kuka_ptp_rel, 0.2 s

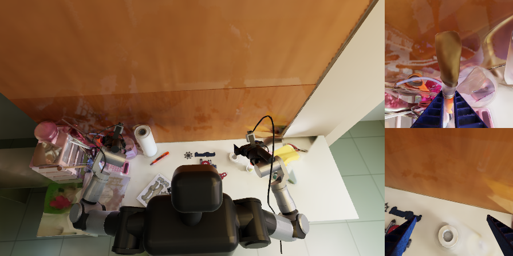R joints 0 -48 -13 -127 -50 60 -84, 448 -316 249, 80 21 -56, 26 -96 1, 103. L joints -18 58 3 -117 30 76 83, 502 420 282, 76 21 -62, -13 -88 -46, 15. Camera -114 -16 1353, 52 -1 -85, -4 -100 -2

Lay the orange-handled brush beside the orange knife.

L: PTP_REL {A1 6.16, A2 -1.85, A3 0.45, A4 3.27, A5 -1.56, A6 -8.25, A7 2.32}
L: GRIP(0.0)
